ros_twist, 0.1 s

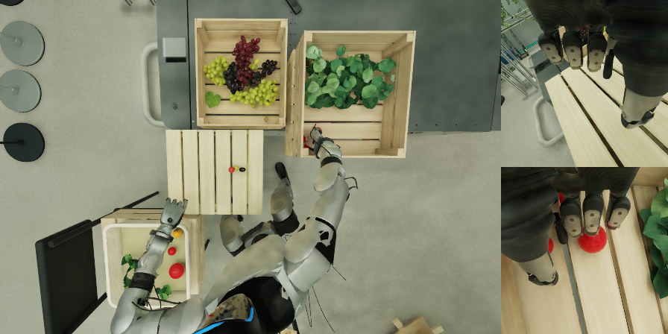R 107 -419 179, -50 -35 -79, 77 24 -59, 44, tips -18 63 142, -18 126 146, -20 81 88, -31 82 80, -48 89 77. L 212 188 253, -7 10 -99, 58 -80 -12, 55, tips 2 59 144, 2 130 144, 11 84 89, 24 88 82, 39 94 78. Camera 252 -172 987, -8 6 -99, -56 -83 0

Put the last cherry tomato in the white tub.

right_twist: {linear: {x: 0.000, y: 0.000, z: 0.000}, angular: {x: 0.00, y: 0.00, z: 0.00}}
right_gripper: {position: 0.047}
right_thumb: {thumb_x: 0.000, thumb_y: 0.000, thumb_z: 0.000}
right_index: {index_x: 0.000, index_y: 0.000, index_z: 0.000}
right_middle: {middle_x: 0.000, middle_y: 0.000, middle_z: 0.000}
right_ring: {ring_x: 0.000, ring_y: 0.000, ring_z: 0.000}
right_little: {little_x: 0.000, little_y: 0.000, little_z: 0.000}
left_twist: {linear: {x: 0.000, y: 0.000, z: 0.000}, angular: {x: 0.00, y: 0.00, z: 0.00}}
left_gripper: {position: 0.057}
left_thumb: {thumb_x: 0.000, thumb_y: 0.000, thumb_z: 0.000}
left_index: {index_x: 0.000, index_y: 0.000, index_z: 0.000}
left_middle: {middle_x: 0.000, middle_y: 0.000, middle_z: 0.000}
left_ring: {ring_x: 0.000, ring_y: 0.000, ring_z: 0.000}
left_little: {little_x: 0.000, little_y: 0.000, little_z: 0.000}
